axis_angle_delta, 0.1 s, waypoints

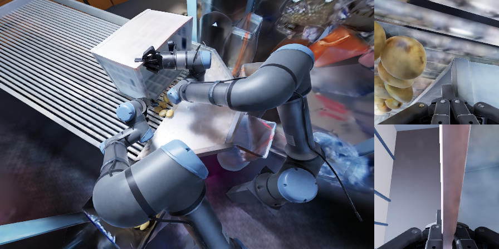R 789 -110 337, 66 75 -3, -6 2 -100, 8. L 784 -109 52, 43 -57 -70, 79 61 -1, 0. Camera 227 93 800, 34 -30 -89, -66 -75 0

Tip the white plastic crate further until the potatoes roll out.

right position: 1.2 -0.7 -0.1; rotation: -0.04 -0.31 0.95 0.4; gripper: 0.0
left position: 1.2 -0.7 -0.1; rotation: 0.80 0.50 0.33 0.6; gripper: 0.0
